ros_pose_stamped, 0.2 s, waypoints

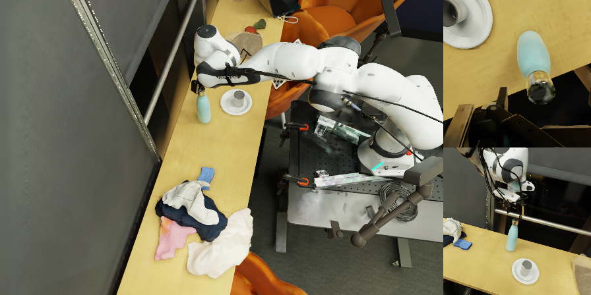R 757 -187 299, 11 -6 -99, 46 89 -1, 88. Camera 520 635 1394, 9 -44 -89, -99 -17 -1
pose: {position: {x: 0.7565, y: -0.1872, z: 0.2994}, orientation: {x: 0.237, y: 0.969, z: -0.017, w: 0.059}}
gripper: {position: 0.0877}

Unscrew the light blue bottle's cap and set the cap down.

pose: {position: {x: 0.7729, y: -0.1963, z: 0.2554}, orientation: {x: 0.233, y: 0.970, z: -0.020, w: 0.068}}
gripper: {position: 0.0880}
